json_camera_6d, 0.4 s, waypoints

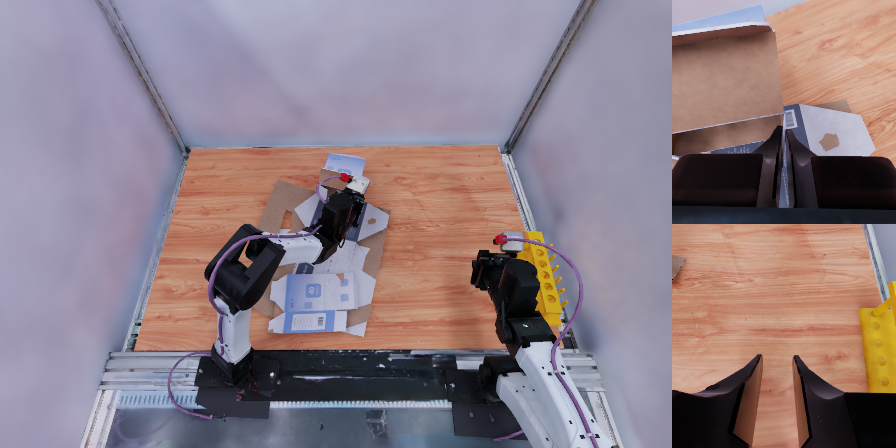R 367 96 903, 5 -57 82, 100 3 -5, 30. L 53 -62 1041, 37 -60 71, 90 40 -14, 3. Camera 953, -2 -53 -85
{"right": {"position": [0.367, 0.096, 0.903], "rotation": [-0.005, -0.818, -0.575, 0.999, 0.026, -0.046], "gripper": 0.030}, "left": {"position": [0.053, -0.062, 1.041], "rotation": [0.203, -0.691, -0.694, 0.905, 0.403, -0.137], "gripper": 0.003}}

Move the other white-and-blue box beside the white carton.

{"right": {"position": [0.367, 0.096, 0.903], "rotation": [-0.005, -0.818, -0.575, 0.999, 0.026, -0.047], "gripper": 0.030}, "left": {"position": [0.207, -0.025, 1.030], "rotation": [0.200, -0.700, -0.686, 0.928, 0.360, -0.098], "gripper": 0.000}}
